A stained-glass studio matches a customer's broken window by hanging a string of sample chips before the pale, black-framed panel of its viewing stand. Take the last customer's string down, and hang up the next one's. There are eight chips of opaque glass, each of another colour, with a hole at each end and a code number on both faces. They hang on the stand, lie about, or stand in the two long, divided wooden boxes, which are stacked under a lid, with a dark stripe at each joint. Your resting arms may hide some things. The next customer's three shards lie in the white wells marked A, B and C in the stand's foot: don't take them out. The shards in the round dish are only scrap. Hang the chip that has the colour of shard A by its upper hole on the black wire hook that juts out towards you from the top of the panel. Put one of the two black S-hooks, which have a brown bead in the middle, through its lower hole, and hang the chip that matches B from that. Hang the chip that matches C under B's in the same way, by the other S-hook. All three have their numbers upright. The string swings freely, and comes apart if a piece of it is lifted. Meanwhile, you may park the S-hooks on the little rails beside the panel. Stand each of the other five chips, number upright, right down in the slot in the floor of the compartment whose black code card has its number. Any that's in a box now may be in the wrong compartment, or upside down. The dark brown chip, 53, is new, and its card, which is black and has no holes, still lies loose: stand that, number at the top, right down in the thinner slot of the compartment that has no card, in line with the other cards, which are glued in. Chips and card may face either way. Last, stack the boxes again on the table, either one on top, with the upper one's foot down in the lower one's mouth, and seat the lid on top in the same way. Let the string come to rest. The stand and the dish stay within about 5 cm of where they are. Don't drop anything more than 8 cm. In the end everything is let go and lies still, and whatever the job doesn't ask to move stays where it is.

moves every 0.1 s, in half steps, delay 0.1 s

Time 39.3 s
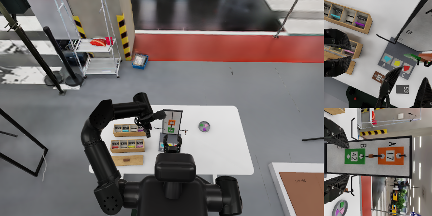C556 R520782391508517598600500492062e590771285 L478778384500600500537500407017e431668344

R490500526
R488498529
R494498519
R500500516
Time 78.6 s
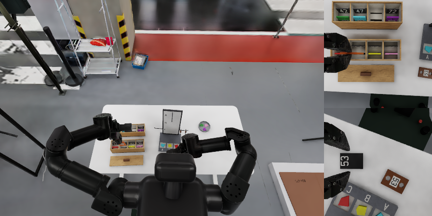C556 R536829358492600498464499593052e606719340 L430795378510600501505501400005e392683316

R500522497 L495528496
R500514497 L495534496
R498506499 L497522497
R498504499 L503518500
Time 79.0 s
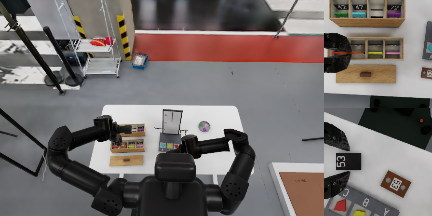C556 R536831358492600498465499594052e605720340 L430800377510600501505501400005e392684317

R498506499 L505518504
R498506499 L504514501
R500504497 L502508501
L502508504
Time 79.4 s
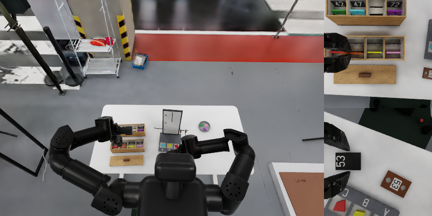C556 R536831358492600498465499593052e605721340 L430803378510600501505501400005e393685318

L499508504
L497506503
L497506503
L496506502
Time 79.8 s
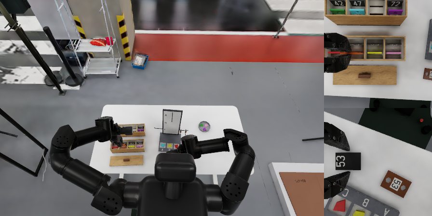C556 R536831358492600498465499593052e605721340 L430804378510600501505501400005e393686319

L494506500
L494508500
L494508500
L494508500
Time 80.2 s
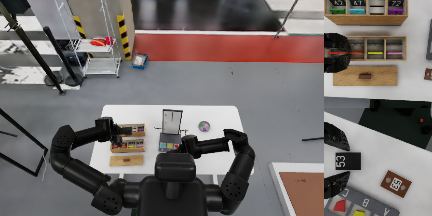C556 R536831358492600498465499593052e605721340 L430805378510600501505501400005e393686319

L494504500
L494502500
L496502502
L496502502
L496502502
hold
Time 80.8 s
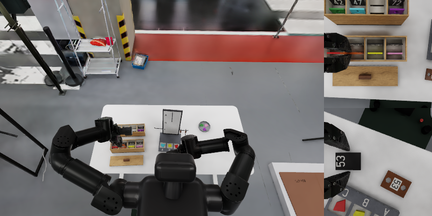C556 R536831358492600498465499593052e605721340 L429805378510600501505501400005e394686320

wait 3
R498498499 L504506498499500502496
R498496499 L508514497499500504496
R500496497500500500460 L513520498499500507496
R500496500500500500460 L514524496499500510496
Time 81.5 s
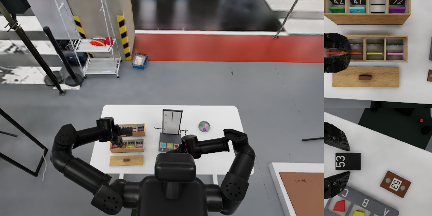C556 R536831358492600497464500593044e605720340 L430808378506600501505501400005e395686323

R499498502500500500460 L514526496498502511496
R500500500500500500460 L511526496498502509496
R500470500500500500460 L508516499
R500442500500500500460 L506508500499500502496
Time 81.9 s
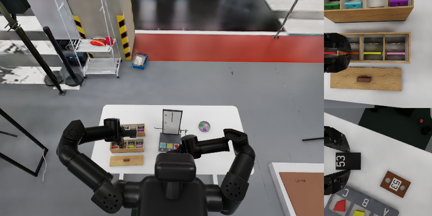C556 R536829357493600497464500593043e606719340 L431812378500600501505501400005e399687328

R478436516505502512490 L506502500500500500514
R462446525512502523490 L507500501500500500506
R455452527513502527490 L506498500
R451450526515502529490 L505496497
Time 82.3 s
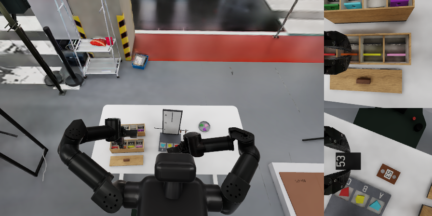C556 R529816363477597505466487593043e612716337 L431813379499600501505501400010e400687329

R462462520510502522490 L505494497
R459458520510502525490 L510466498
R448448526515504532490 L513440498
R444440531517504536490 L549432508501492498508
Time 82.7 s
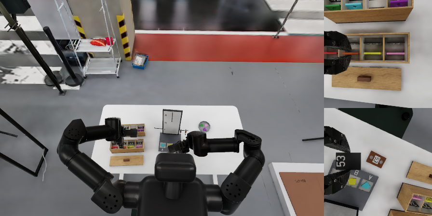C556 R521808367462591514471474592043e617716333 L431807378499600500505500400010e401685329

R441440528514504536490 L584438510501484498508
R455454524512504529490 L596446515503490497507
R469468518509502521490e511518481 L583458511500492497500
R474474515507500517490 L573464508500490497500
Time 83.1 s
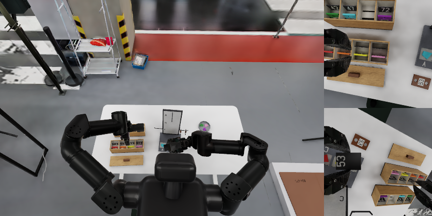C556 R510798373443579522479460589043e621718329 L448796380499600500517500401018e406680333

R483484507505502510490 L546476508
R496494505520478496490 L546476508501496498500
R498500499536452486490 L557472505500490500500
R505504497541444480490 L576462510501490498500
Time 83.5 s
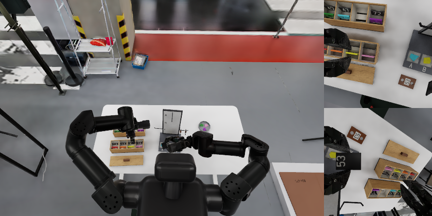C556 R508795374440576524465448578043e622718328 L456792381499600500522500403018e411679337

R508508497525468487490 L549476508
R506504500523468488490 L546476508501496498500
R503502503537452485490 L556470503498490499500
R506504502543444481490e500482506 L574462509500490497500
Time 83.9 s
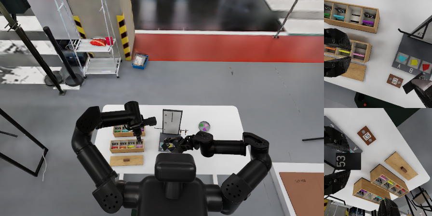C556 R509796373441577524435437542043e622713329 L468785382499600500529500404018e419677342

R506504500523468488490e502494501 L546476508
R504502501532460485490 L544476507501496498500
R502500501552432479490 L557470505500490500500
R502502501537450485490 L551474505501494498500
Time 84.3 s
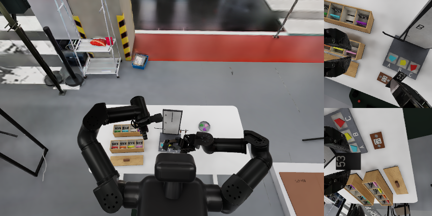C556 R509796373441577524421439498043e621708331 L477780383500600500534500406018e426675345

R506502505540448482490 L523488504
R502500501558426476490 L504498498e510486498
R503500503565416471490e481472518 L504500498e510486498
R503500503563416473490e483476517
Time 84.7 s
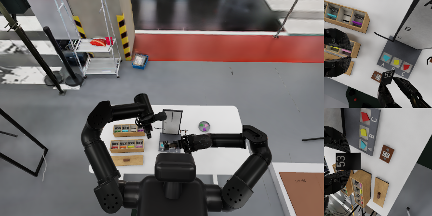C556 R510797373441577524427462444043e619704334 L479780384500600501535501406018e429673346

R485496508546460487490 L503498497
R475496510527502502490 L505498497
R462502498522516511490 L503498497
R460504500525518511490
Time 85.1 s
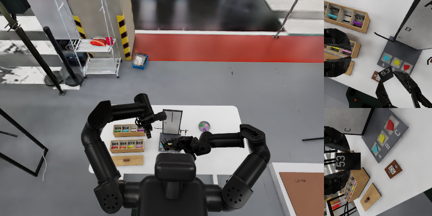C556 R506795378441571539433484428043e616707335 L479780383500600500535500406018e429673345

R453506496525520511490
R453506496526520512490
R453508493525520514490
R457512497524520513490
